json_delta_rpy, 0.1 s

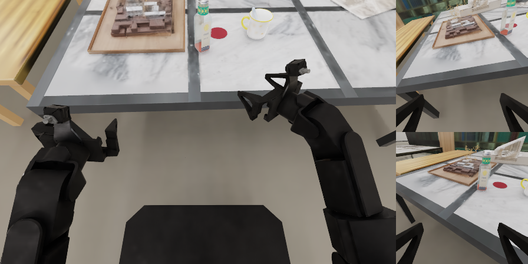R 546 -127 170, 79 58 -21, 59 -80 0, 99. L 439 273 167, 95 5 -31, -1 -98 -18, 100. Base. Camera 219 26 516, 48 0 -88, 0 -100 0

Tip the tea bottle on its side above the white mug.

{"left": {"grip": 0.99}, "base": {"forward": 5.1, "left": 0.9, "turn_left": 0.0}}
